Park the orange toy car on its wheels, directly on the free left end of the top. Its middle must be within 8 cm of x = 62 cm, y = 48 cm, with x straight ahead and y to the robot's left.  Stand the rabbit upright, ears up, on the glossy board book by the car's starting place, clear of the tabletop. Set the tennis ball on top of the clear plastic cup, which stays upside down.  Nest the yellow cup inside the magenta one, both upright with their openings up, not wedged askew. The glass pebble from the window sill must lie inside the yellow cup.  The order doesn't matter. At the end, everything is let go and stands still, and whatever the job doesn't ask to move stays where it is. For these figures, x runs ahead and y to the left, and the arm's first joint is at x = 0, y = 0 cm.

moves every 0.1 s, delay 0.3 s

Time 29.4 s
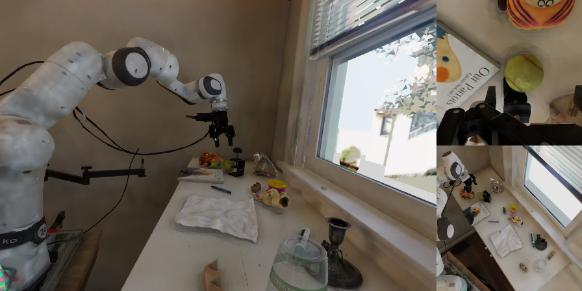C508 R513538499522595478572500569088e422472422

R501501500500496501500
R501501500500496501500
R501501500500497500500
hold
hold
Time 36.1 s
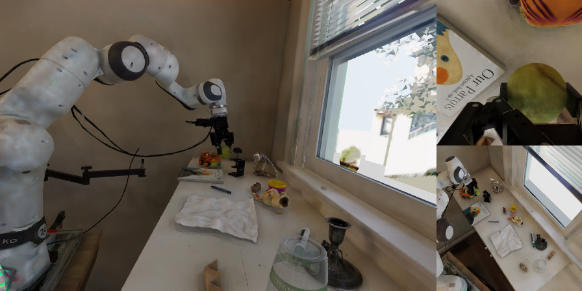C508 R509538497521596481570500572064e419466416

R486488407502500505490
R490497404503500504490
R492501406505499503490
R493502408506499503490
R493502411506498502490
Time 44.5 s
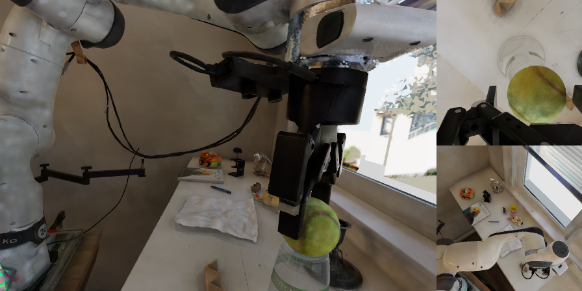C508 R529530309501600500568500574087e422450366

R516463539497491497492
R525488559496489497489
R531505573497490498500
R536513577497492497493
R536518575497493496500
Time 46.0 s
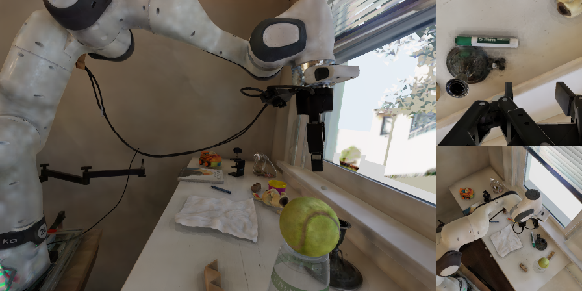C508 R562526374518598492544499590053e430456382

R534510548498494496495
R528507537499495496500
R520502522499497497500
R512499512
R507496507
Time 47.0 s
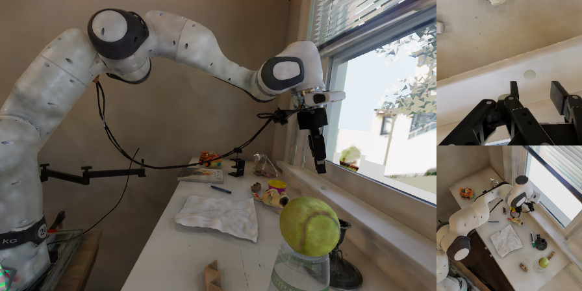C508 R576532397526596490533501594043e439466391

R500501502
hold
hold
hold
hold
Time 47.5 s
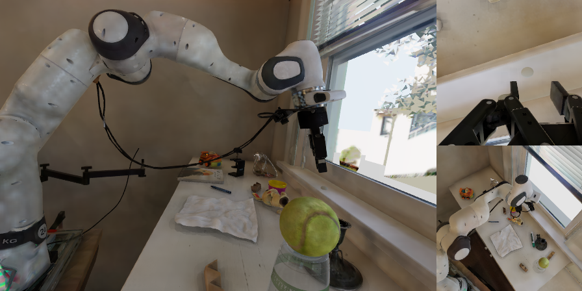C508 R577532398526596490533501594043e439466392

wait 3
R502511498
R506523496
R509531495500500501494
R512533495500499500494
R513527496500499498494
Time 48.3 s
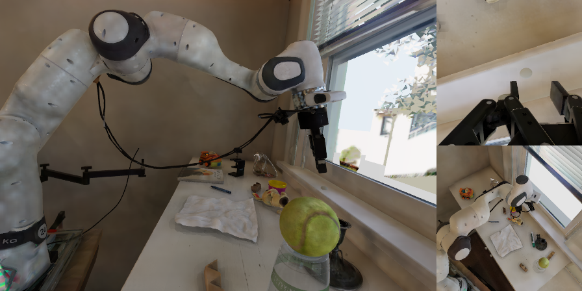C508 R577534398525596491534500594043e440467392

R512520498500498498500
R509511499500498498500
R507504500500498498500
R506500500500497497500
R505500500500497497500
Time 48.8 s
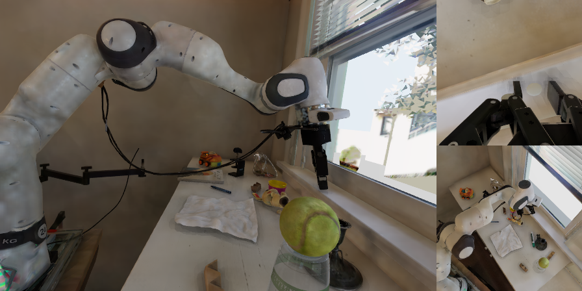C508 R579544396523597491535501594036e443470392

R505500500499497498500
R504501500499497498500
R503501500
R502501500
hold
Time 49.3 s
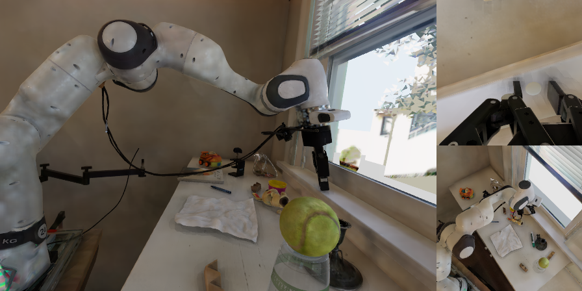C508 R580544397524597491534500594036e444471392

hold
R498500499
R498500499
R498500499
R498500499
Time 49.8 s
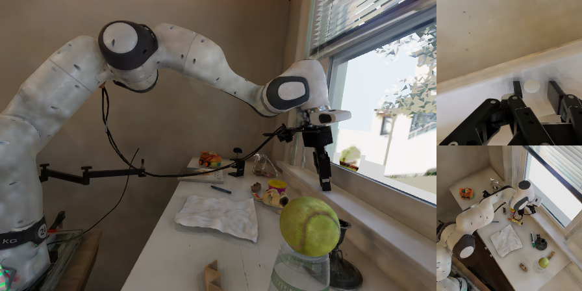C508 R581544397526596491533500595036e444471392

R498500499
R498500499
R498500499500501500464
R498500499500501500464
R497500499500501501467
R497501499500501501476
R497501500500501501483
R497501500500501501483
R497501500500501501483
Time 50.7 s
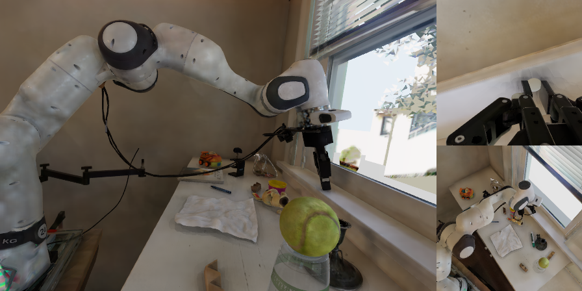C508 R581544397526596491533500595018e444471392

R497501500
R497501500
R498501500
R498501500
R495489502501501503490
R492477504502501506490
R472477518503501509490
R457478532505502510490
R449485552506502511490
R445492567507502513490
R454500574507502513490
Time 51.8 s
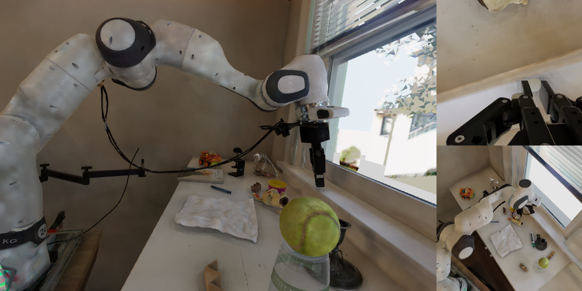C508 R573541399517598492534502594018e442469392

R466506574506502512490
R483514551505502508490
R498519529503502504490
R508514511
R512508503
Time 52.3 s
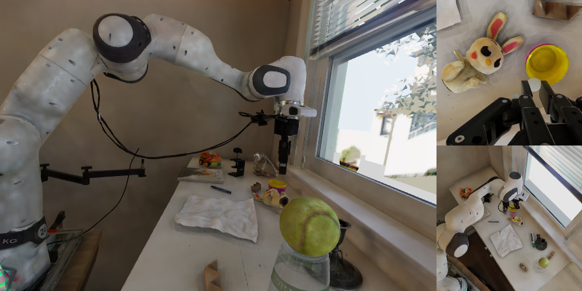C508 R554543424500600499535501594018e437466396

R513500502
R513496503
R514494503502501497490
R513494504502501497490
R513495503
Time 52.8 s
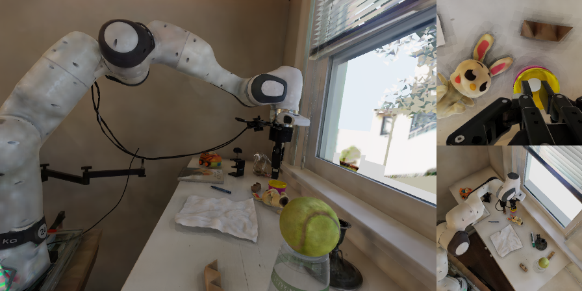C508 R553548426497600499536502593018e438467397

R511497503
R508500503
R505502503
R503502502
hold
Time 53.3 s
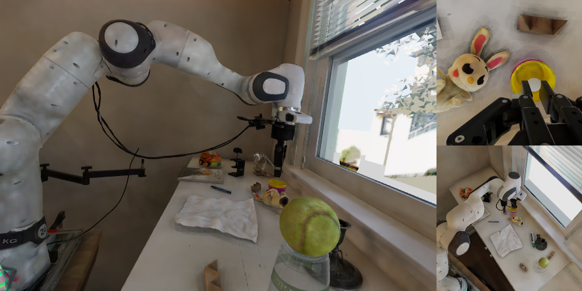C508 R555546427499600500537500593018e439468397

hold
hold
hold
hold
hold
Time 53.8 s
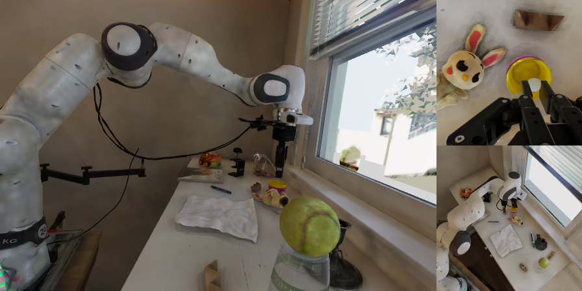C508 R556546427500600500537500593018e440469398

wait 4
R498511500
R498523500
R498529500
R497532499
R497524499
R497514499
R497506499
R498503500
R498502500
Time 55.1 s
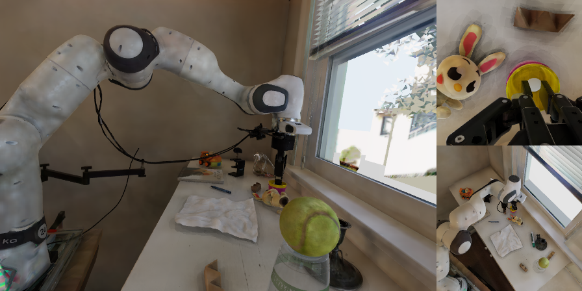C508 R556555427500600500537500593017e441470398

R497501499
R498500499
R498500500
R498499500
R498498500
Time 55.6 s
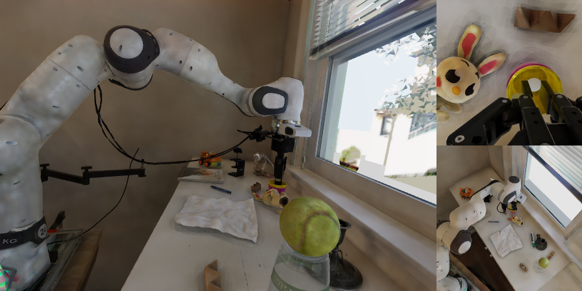C508 R556556427500600500538500593017e441470398

R498498500
R499499500
hold
hold
hold
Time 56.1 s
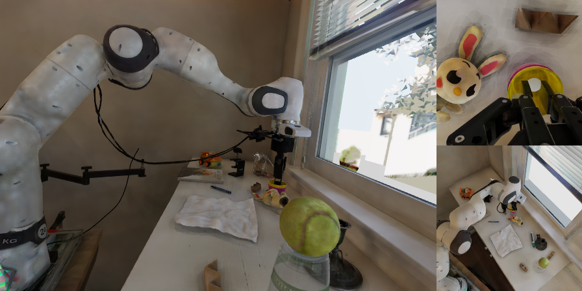C508 R556555427500600500537500593017e440470398

hold
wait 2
R500500500499500500514
R500500500499500500507
R500500500499500500507
hold
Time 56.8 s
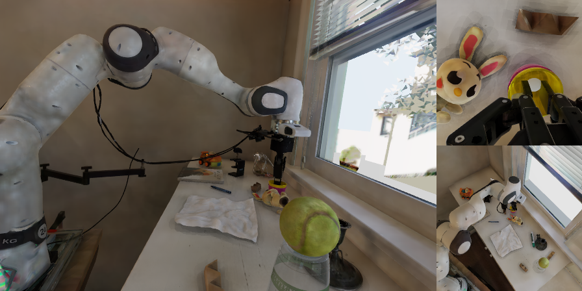C508 R556556427500600500537500593017e440469398

hold
R501500498
R501500498
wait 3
R501486499
R500473500
R500464500499508498508
R498461499499516495508
R496470498499526492517
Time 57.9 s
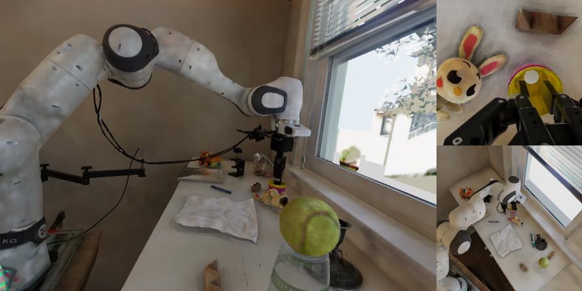C508 R556554427501600500537500593024e439469398

R492482497498532490511
R489493494497536488520
R485499491496537487511
R481501488496538487521
R478501485495538488512
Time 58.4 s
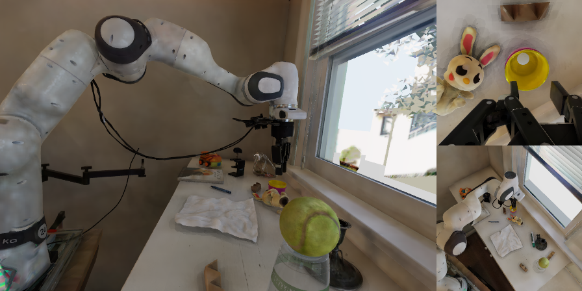C508 R557543426511599496562497579043e434464399

R474501482495538488522
R473500479494538488514
R472501478493536489520
R472501478493534490514
R476501481494528493513
